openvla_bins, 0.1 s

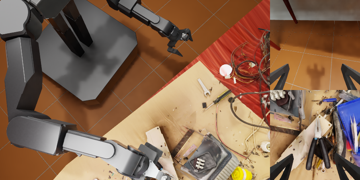R 62 259 733, 48 37 79, -47 87 -12, 77. L 280 -234 1180, 74 51 44, -55 84 -4, 99. Base. Camera 886, 0 -20 -98

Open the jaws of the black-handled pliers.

130 133 130 128 130 128 199 128 128 128 128 128 128 253 128 128 128
